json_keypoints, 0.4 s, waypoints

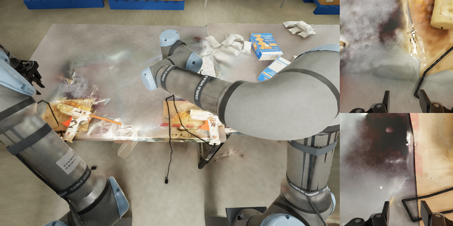R 631 -43 727, -1 -10 -99, -100 10 0, 46. L 644 665 729, -1 -10 -99, -99 10 0, 44. Camera 70 6 1423, 51 -2 -86, -3 -100 1
{"right": {"points": [632.1, -31.0, 845.9, 664.1, -46.6, 726.7, 598.8, -40.2, 726.4]}, "left": {"points": [644.6, 677.4, 848.0, 611.8, 668.6, 728.6, 675.3, 662.1, 728.7]}}

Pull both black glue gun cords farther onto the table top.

{"right": {"points": [455.0, 21.3, 869.9, 508.5, -6.4, 759.3, 434.8, -27.5, 755.6]}, "left": {"points": [476.5, 748.8, 873.2, 456.3, 701.6, 758.2, 530.2, 721.5, 762.6]}}
